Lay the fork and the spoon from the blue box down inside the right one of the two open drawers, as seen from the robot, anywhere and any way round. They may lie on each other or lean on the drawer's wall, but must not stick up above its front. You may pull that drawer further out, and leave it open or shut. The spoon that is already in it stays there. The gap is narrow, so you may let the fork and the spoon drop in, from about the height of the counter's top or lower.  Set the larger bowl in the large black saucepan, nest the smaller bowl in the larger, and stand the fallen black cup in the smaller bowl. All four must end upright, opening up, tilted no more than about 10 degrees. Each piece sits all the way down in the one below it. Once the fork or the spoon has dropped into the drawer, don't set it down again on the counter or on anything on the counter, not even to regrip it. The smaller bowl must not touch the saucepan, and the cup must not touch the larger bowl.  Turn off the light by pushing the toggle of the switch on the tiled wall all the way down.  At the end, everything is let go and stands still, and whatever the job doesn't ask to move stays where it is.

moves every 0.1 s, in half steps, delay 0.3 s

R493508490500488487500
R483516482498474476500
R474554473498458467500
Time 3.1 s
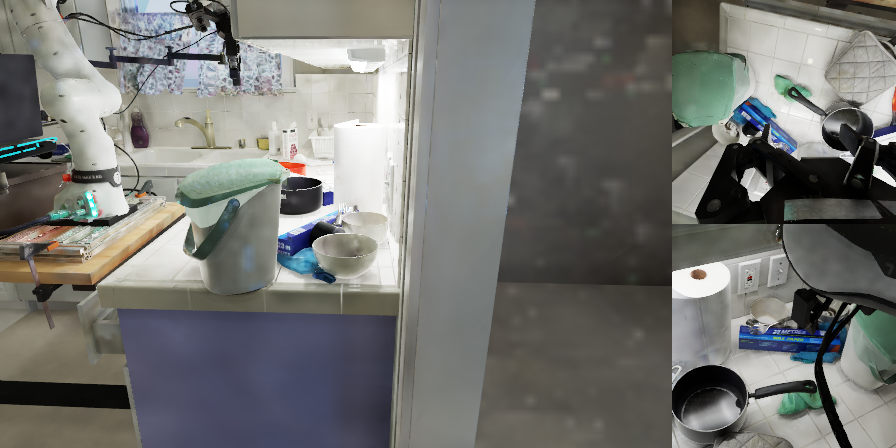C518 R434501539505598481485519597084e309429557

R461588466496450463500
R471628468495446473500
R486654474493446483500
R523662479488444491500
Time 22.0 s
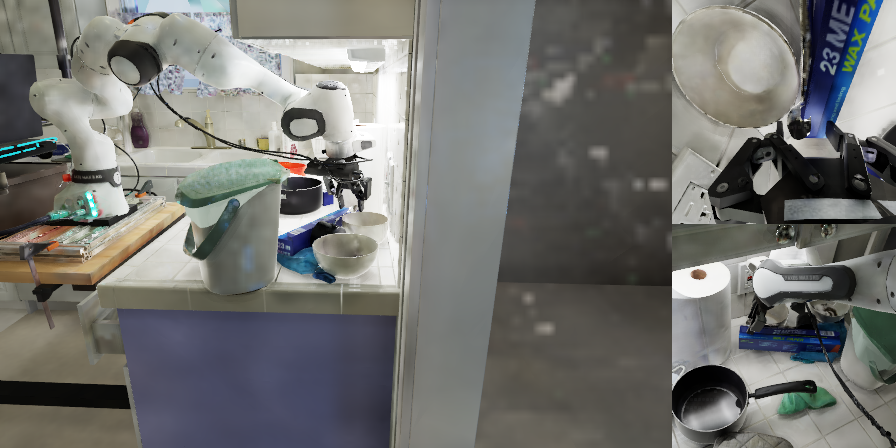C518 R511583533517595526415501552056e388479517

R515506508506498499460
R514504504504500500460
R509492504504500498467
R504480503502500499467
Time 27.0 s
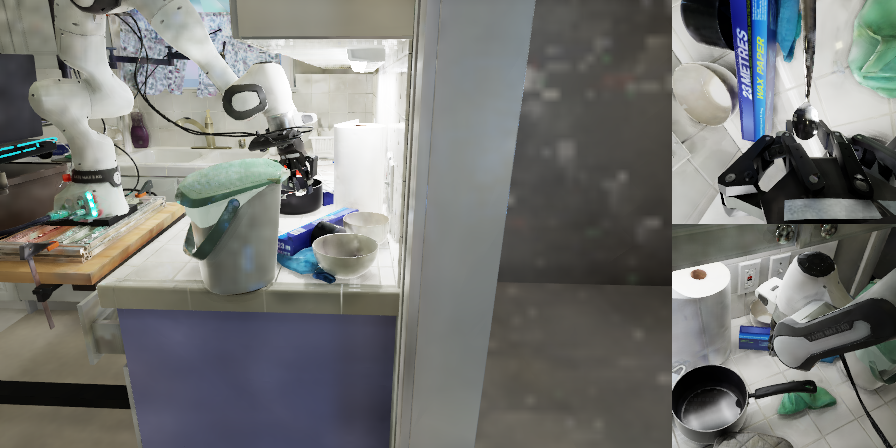C518 R471569534525597496414524544033e360441535

R270458480490488535490
R273464480496484534490
R280486472505480529490
R287504464514480522490
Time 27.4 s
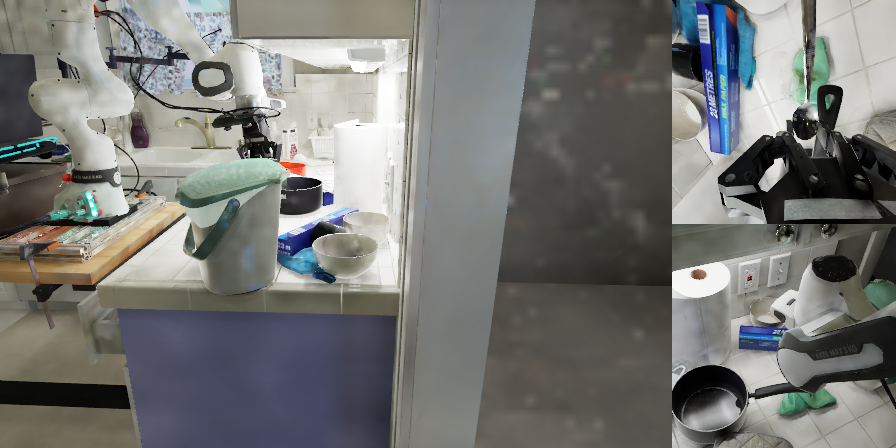C518 R443561533510599492409513540033e342431553

R295532450526482515490
R303552443534484511490
R311566446541484509490
R319574453549482510490
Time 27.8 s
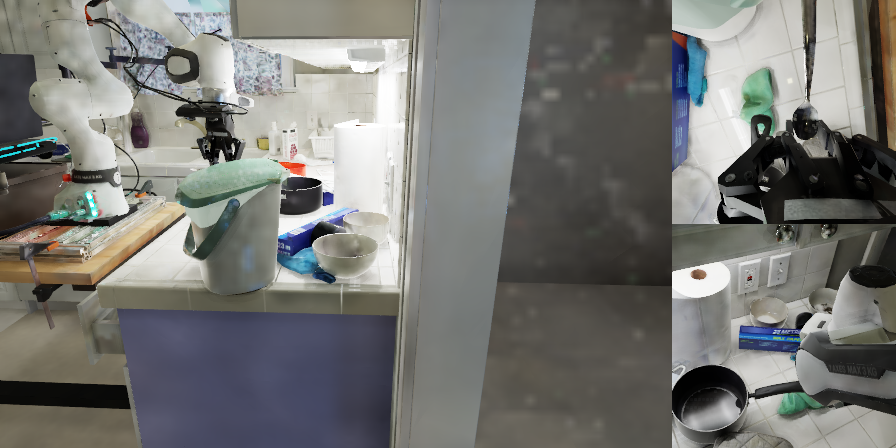C518 R415559528497600498405498530033e327428564

R335586453548484508490
R353596448547486506490
R386602446540490503490
R412604448533492502490
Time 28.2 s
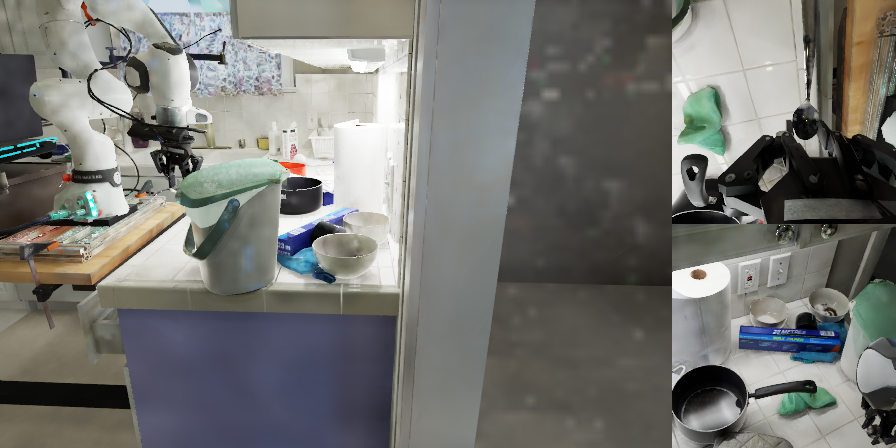C518 R389568518490598518402487518033e323428560

R447594454521494500490
R470586462512498500490
R485580476
R490574490
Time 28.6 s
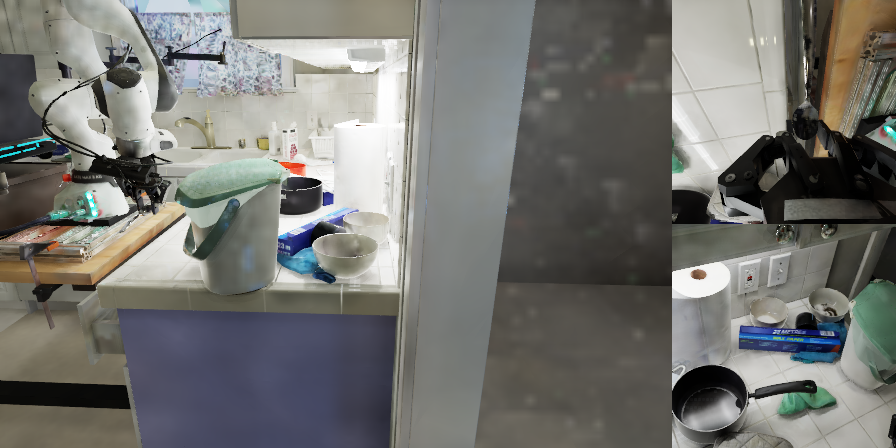C518 R374581510488593534402484511033e332429547

R492554498
R492534502
R495518503
R495508503
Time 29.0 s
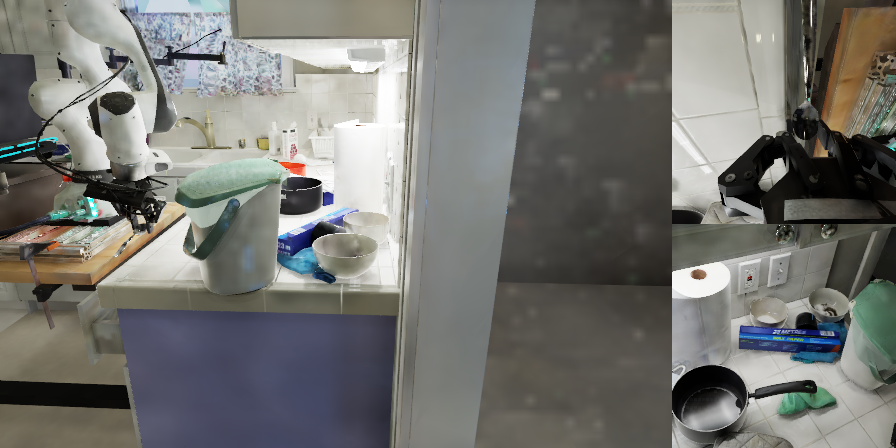C518 R373591507487593535402483509033e340432537

R495504503
R493504504
R491504505
R489504506
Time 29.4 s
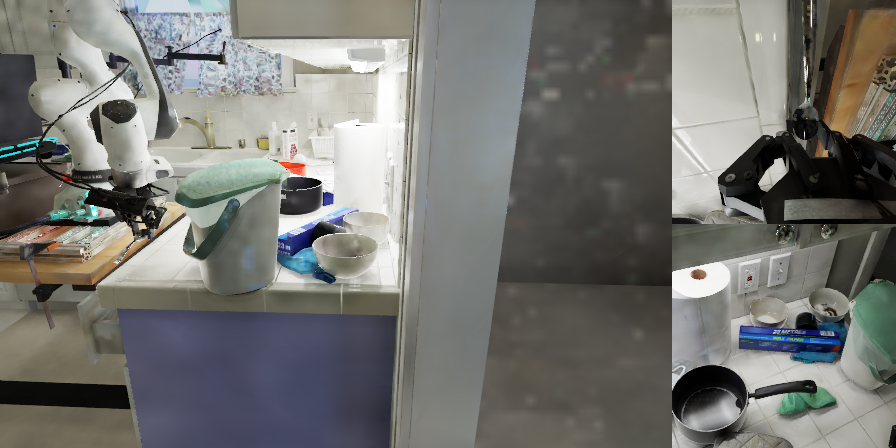C518 R374593507487592536402482509033e343433534

R492504507
R495502507
R500500504
hold
